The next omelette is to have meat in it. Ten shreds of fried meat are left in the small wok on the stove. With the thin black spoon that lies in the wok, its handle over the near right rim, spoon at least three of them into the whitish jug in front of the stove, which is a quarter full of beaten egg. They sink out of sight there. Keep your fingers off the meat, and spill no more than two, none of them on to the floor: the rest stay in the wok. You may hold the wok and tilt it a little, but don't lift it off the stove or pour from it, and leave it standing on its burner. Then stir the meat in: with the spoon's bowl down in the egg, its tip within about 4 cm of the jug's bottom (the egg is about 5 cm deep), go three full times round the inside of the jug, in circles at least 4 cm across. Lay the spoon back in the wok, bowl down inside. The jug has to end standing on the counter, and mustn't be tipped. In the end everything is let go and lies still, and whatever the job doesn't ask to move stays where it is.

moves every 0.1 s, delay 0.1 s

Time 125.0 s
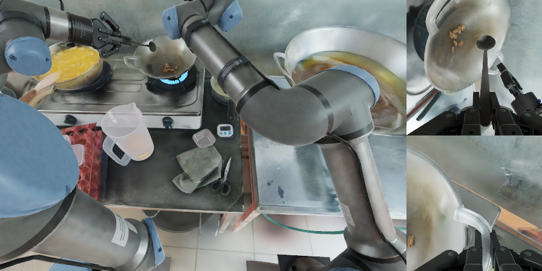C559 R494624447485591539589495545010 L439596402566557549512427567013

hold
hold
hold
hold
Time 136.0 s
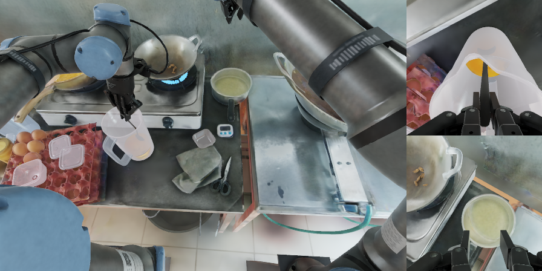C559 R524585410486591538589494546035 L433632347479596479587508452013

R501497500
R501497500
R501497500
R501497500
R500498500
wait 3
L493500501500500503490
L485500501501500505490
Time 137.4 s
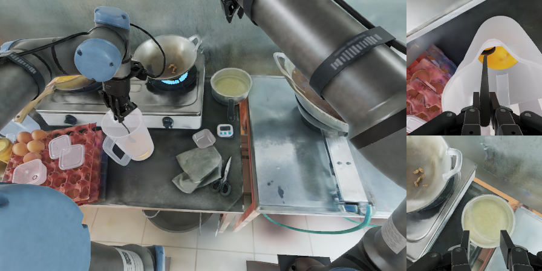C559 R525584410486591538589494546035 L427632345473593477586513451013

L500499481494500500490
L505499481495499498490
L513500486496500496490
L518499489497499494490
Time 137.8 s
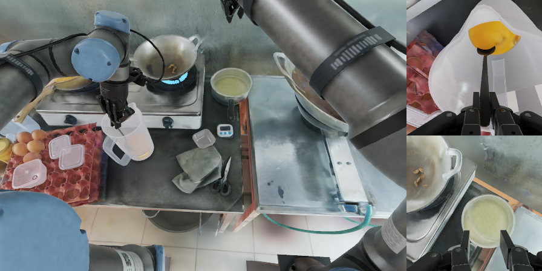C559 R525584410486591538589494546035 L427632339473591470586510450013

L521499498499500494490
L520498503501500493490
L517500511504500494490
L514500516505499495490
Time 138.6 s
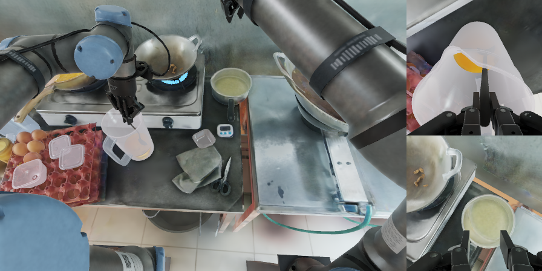C559 R525584410486591538589494546035 L436632344482595476587505451013

L482499510503500505490
L480499505502499506490
L481500496499499506490
L483500491497499506490
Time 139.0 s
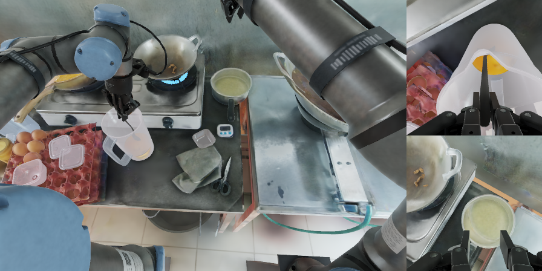C559 R525584410486591538589494546035 L430632347476595480586512451013

L488499484495500504490
L492498482494500502490
L500499480494500499490
L506499482495499498490
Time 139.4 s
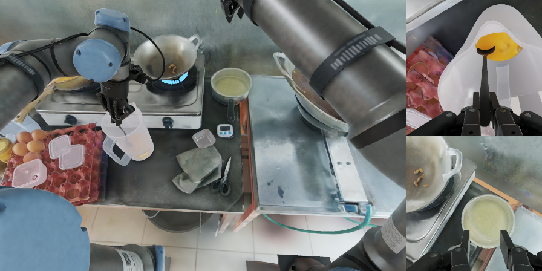C559 R525584410486591538589494546035 L426632342471592473586512450013

L513499486496499496490
L518499490497499494490
L520499498500500493490
L521500504502500493490
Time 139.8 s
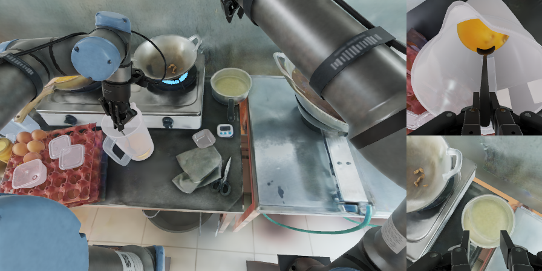C559 R525584410486591538589494546035 L430632337476592468587505450013

L517499512504500495490
L514499516505499496490
L506499520506499498490
L501500521507499499490
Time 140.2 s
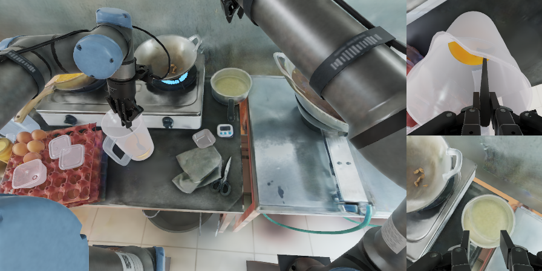C559 R525584410486591538589494546035 L436632341482594472587502451013

L493500519506500502490
L488500516505500504490
L482500508503500506490
L480499504502499506490
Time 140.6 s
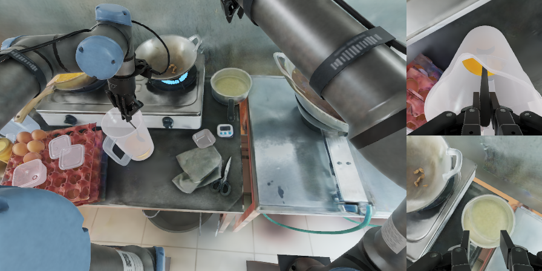C559 R525584410486591538589494546035 L433632347479595479587508451013

L480500495499499506490
L482498491497499505490
L488499484495500503490
L493498481494500502490
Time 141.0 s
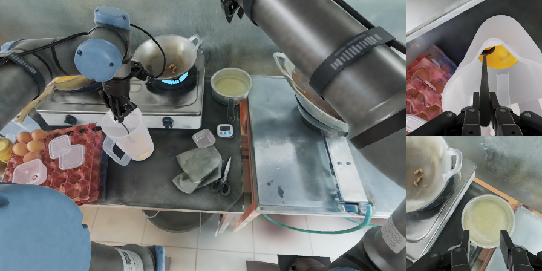C559 R525584410486591538589494546035 L427632345472593477586513451013

L501499480494500500490
L506499482495499498490
L514499487497499495490
L519499490498499494490
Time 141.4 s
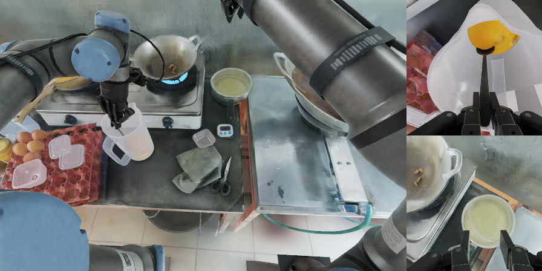C559 R525584410486591538589494546035 L427632338473591470586509450013

L521499498500500494490
L520499505502500494490
L517499513504500494490
L513500517505500495490
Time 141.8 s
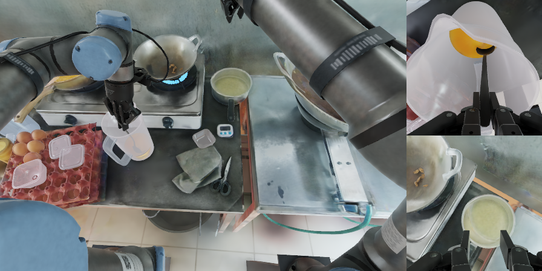C559 R525584410486591538589494546035 L434632338480593470587503450013

L506500520506500498490
L500500520507499500490
L493499518506499503490
L487499515505499504490
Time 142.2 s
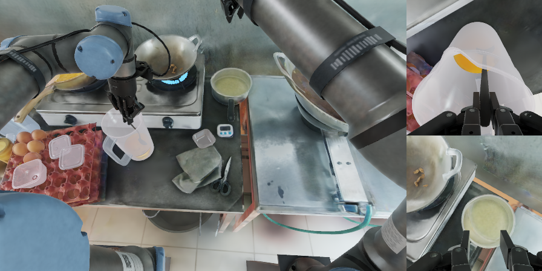C559 R525584410486591538589494546035 L436632344482596477587505451013

L482499508502500506490
L479499504501500506490
L481500495498500506490
L482500490497499505490
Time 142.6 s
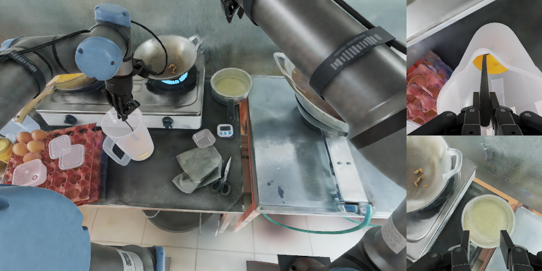C559 R525584410486591538589494546035 L429631347475595479586512451013

L489500484495499503490
L493499481495499502490
L498499487496500501490
L499499494
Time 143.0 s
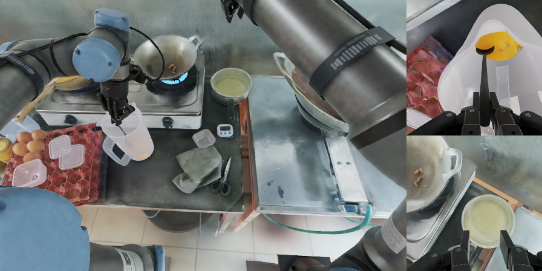C559 R525584410486591538589494546035 L426632342471592473586513451013

hold
hold
hold
L504486502
L507473502
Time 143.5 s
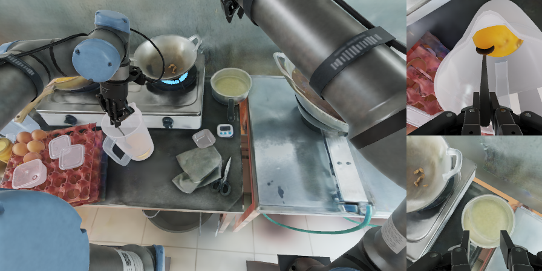C559 R525584410486591538589494546035 L426631341471592472586512450013

L513450502502499499490
L515437500503499499490
L515427498505498498490
L512427495505498498490
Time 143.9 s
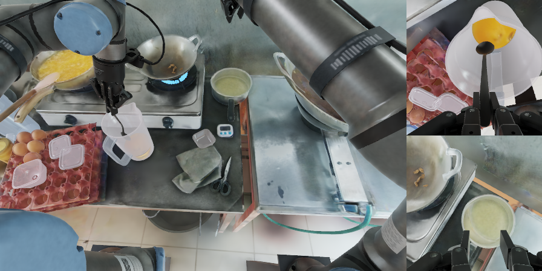C559 R525584410486591538589494546035 L430613341472592474586513452013

L507426491508497497490
L504426488509497498490
L503427492515495496490
L504428500519493495490
